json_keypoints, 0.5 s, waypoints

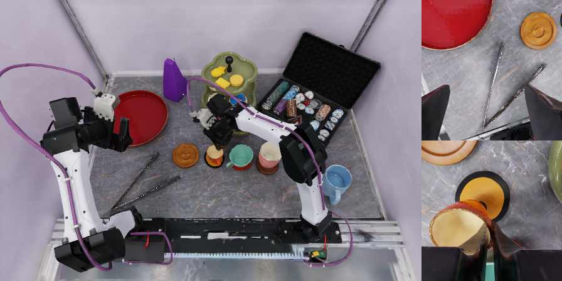R 309 17 69, 8 41 -91, 87 -48 -14, 6. L 241 329 271, 66 -24 -71, -34 -94 0, 87. Camera -163 5 954, 49 4 -87, 2 -100 -3
{"right": {"points": [300.0, -32.2, 178.1, 298.1, 23.3, 70.9, 320.7, 10.8, 67.3]}, "left": {"points": [161.3, 357.8, 356.1, 222.7, 279.1, 270.8, 258.7, 379.4, 270.7]}}

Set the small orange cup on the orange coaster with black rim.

{"right": {"points": [303.8, -28.0, 161.2, 311.4, 26.0, 53.8, 328.6, 16.0, 51.9]}, "left": {"points": [160.9, 357.8, 356.3, 222.3, 278.9, 271.0, 258.5, 379.6, 271.1]}}
